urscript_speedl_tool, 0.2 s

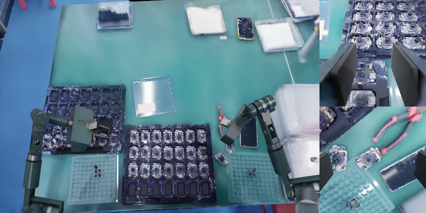R 278 1103 452, -3 99 14, 57 -10 81, 80. L -248 1088 445, 75 66 1, 2 0 -100, 31. Camera 1245, -2 89 46, 100 2 0

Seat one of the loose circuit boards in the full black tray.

speedl(in_tool([0.057, -0.108, 0.053, 0.10, 0.12, -1.83]), a=5) # right
rq_move(0) # right
speedl(in_tool([0.000, 0.000, 0.000, 0.00, 0.00, 0.00]), a=5) # left
rq_move(155) # left
